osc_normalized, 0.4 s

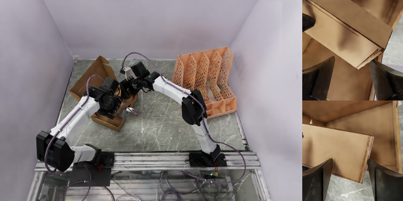R 345 157 133, 9 77 -63, 80 -44 -41, 69. L 261 249 164, 33 -2 -95, -86 40 -30, 69. Camera -186 43 943, 52 -4 -85, -1 -100 4

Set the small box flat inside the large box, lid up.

[0.000, 0.001, -0.002, -0.007, 0.001, 0.003, -0.48, -0.001, 0.002, -0.001, 0.000, -0.002, -0.004, -0.49]
